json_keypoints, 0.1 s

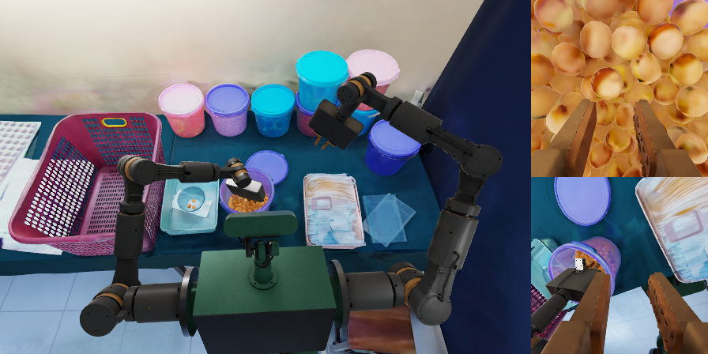R 455 -209 403, 10 25 -96, -57 -78 -26, 20. L 429 36 88, 4 -17 -98, -43 -89 14, 20. Camera -149 -7 1153, 54 -2 -84, -5 -100 -1
{"right": {"points": [443.5, -239.5, 518.3, 466.5, -193.9, 408.0, 444.1, -224.8, 397.6]}, "left": {"points": [424.7, 56.3, 205.8, 420.5, 18.2, 90.3, 437.7, 53.7, 84.8]}}

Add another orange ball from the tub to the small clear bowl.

{"right": {"points": [442.6, -237.3, 515.4, 464.8, -192.0, 404.8, 442.3, -223.1, 394.6]}, "left": {"points": [426.1, 56.7, 203.5, 422.4, 18.2, 88.2, 439.6, 53.9, 82.6]}}
